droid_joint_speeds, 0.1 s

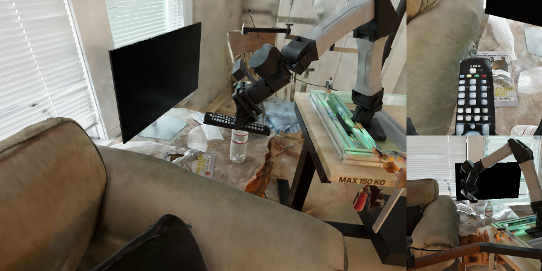R joints 40 113 84 -19 23 21, 409 282 263, 72 11 -69, 17 -99 2, 44. Camera 305 924 638, 27 -79 -55, -95 -32 0

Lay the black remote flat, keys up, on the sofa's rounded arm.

[0.17, 0.18, 0.19, -0.04, 0.10, 0.13, 1.00]
